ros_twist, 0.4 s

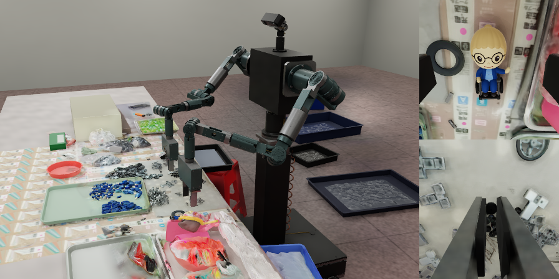R 536 -53 51, -1 1 -100, 0 -100 -1, 7. L 575 374 108, 1 0 -100, -4 100 0, 79. Camera 993 1737 871, -32 -88 -34, -94 35 0

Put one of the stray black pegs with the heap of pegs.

right_twist: {linear: {x: 0.003, y: -0.002, z: -0.003}, angular: {x: -0.01, y: -0.01, z: 0.00}}
right_gripper: {position: 0.002}
left_twist: {linear: {x: 0.000, y: 0.000, z: 0.000}, angular: {x: 0.00, y: 0.00, z: 0.00}}
left_gripper: {position: 0.080}
